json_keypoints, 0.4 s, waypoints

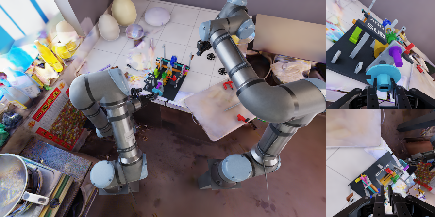R 612 -205 327, -5 41 -91, -42 82 39, 12. L 517 60 67, 62 -67 -40, -38 -71 59, 29. Camera -122 18 1068, 47 0 -89, -4 -100 -2
{"right": {"points": [618.3, -253.9, 436.4, 619.0, -218.3, 320.6, 605.5, -192.0, 333.1]}, "left": {"points": [442.5, 140.3, 115.0, 508.0, 42.5, 81.3, 526.6, 77.1, 52.4]}}

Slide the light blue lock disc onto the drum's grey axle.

{"right": {"points": [618.3, -253.9, 436.3, 619.1, -218.4, 320.5, 605.3, -191.7, 333.2]}, "left": {"points": [447.3, 138.3, 115.1, 518.2, 50.6, 72.9, 525.9, 64.9, 60.9]}}
